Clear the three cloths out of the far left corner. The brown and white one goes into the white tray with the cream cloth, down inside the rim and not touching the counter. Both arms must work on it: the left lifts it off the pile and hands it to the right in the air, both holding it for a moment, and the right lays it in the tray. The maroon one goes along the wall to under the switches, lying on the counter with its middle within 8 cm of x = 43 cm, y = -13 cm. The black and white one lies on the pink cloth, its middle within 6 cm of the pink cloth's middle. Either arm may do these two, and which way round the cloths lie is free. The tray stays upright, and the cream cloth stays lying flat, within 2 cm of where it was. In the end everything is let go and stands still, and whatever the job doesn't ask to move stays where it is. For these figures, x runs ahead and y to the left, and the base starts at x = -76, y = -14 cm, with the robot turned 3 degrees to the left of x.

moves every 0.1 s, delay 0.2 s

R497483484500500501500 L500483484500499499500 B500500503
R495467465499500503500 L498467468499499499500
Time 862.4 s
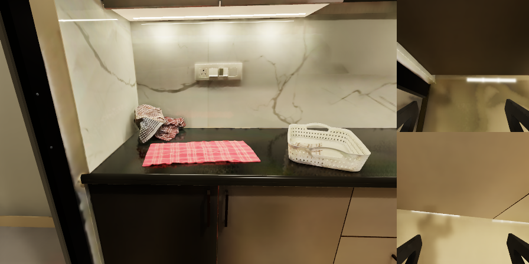C518 R586696369507563577599486502089e578664217 L441695367493562578599512499089e450664215 E500518

R493458456499500503500 L498458458499499498500
R494464453498501503500 L499463456498499498500
R492463455498500503500 L499463458498499498500
R492464455498500504500 L500462459498499498500
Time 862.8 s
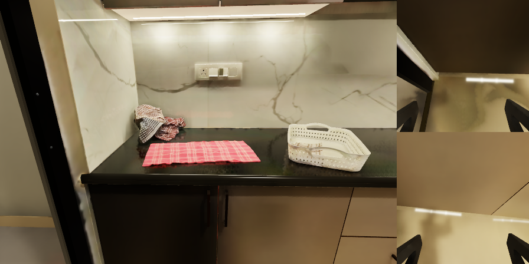C518 R585681358506563577599488501089e578663209 L440680355493562578599510501089e450664207 E500518

R493462455498500503500 L500460459499499498500
R497476471499501502500e595479482 L501475475e405480482
R496472471498500502500e620477490 L499473473498499499500e379478488
R498462466498500502500e629474495 L496465468497500500500e364473491
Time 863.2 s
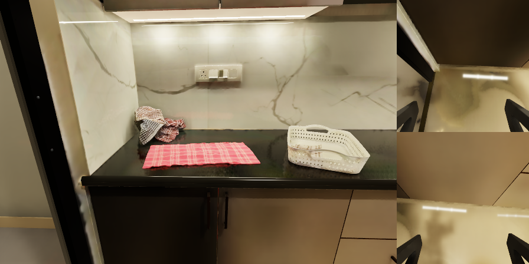C517 R584666339503564577600494501089e582658194 L443664337494563578600505503089e451658192 E500518

R498446453497500502500e625467491 L493447456497498500500e368465487
R492433443497499503500e619461490 L498434446496499498500e373458486
R489448446495499503500e605463493 L503449449494500498500e387460490
R486443441494498503500e590465493 L504443444493500498500e402462490
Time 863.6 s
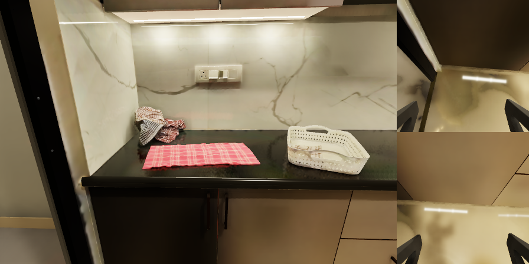C517 R585659336504563578600495499089e601653191 L441657334493562579600504505089e433654188 E500518

R487434442494498503500e584466501 L504433445494500498500e408461498
R488446453495498502500e572470505 L505445455495501499500e420465502
R488443457496497502500e556478509 L503441459496501500500e436473508
R492437463497498501500e532482505 L504437465496501500500e460477507
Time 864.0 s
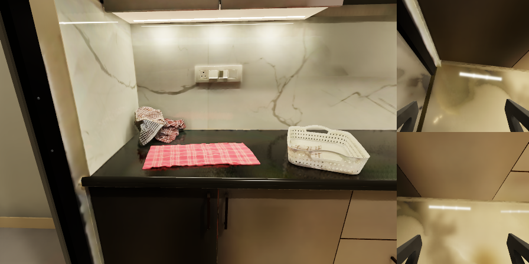C517 R583645325502565576600499499089e620644189 L441644323494564577600500507089e413644185 E500518

R493434471502496501500e517479499 L502433472500503501500e476475503
R493460486501498500500e501480494 L503457488500502501500e495479499
R497468491501498500500 L499465496501501501500
R499478495496501500500 L498478499498498501500
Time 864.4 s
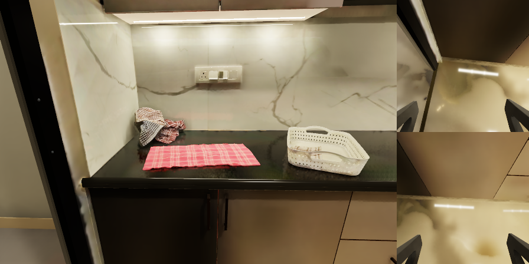C517 R580623314498565576600500502089e632637190 L442622312496565576600500505089e399635185 E500518

R502461495501500500500 L496463498501499501500
R498471495499500500500 L501472498498499500500
R499482497497502499500 L499483500
R498470497499500501500 L500470501
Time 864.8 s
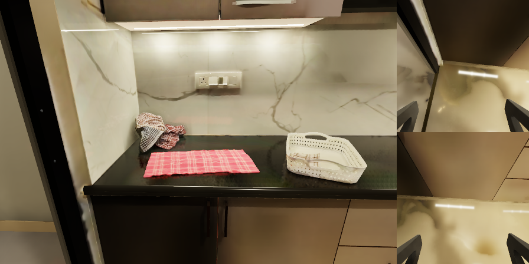C518 R578621316498565576600500502089e630635193 L439619315496564576600499506089e397634188 E500518

R500473498498501500500 L497473501e502469500
R503459499501499500500 L496459502502500501500
R498470497497500500500 L500470501499499501500
R502459499501499500500 L497460501501500501500
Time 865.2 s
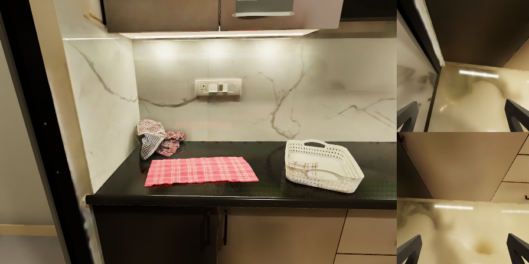C518 R580625313498566575600501502089e632637190 L441623312495565575600500507089e400636185 E500518

R498469498500500500500 L500470501498499500500
R500482499498502498500 L497483502498498502500
R498470498499499500500 L500470501
R499471498497501501500 L499472501
